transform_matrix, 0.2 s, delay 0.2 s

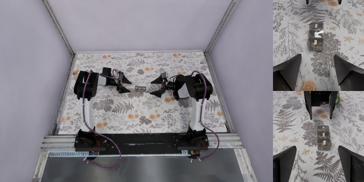R 351 -81 75, 11 99 -2, 99 -11 -2, 86. L 382 76 41, -9 -99 -11, -100 9 1, 67. Camera -196 25 966, 51 0 -86, -1 -100 -1
right matrix: 0.019 0.994 0.109 0.351 0.014 -0.109 0.994 -0.081 1.000 -0.017 -0.016 0.075; gripper: 0.086
left matrix: 0.003 -0.996 -0.091 0.382 -0.106 0.090 -0.990 0.076 0.994 0.013 -0.106 0.041; gripper: 0.067

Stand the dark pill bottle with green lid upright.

right matrix: 0.003 0.997 0.083 0.350 0.014 -0.083 0.996 -0.085 1.000 -0.002 -0.015 0.077; gripper: 0.087
left matrix: -0.011 -0.996 -0.090 0.385 -0.099 0.091 -0.991 0.077 0.995 -0.002 -0.099 0.052; gripper: 0.068
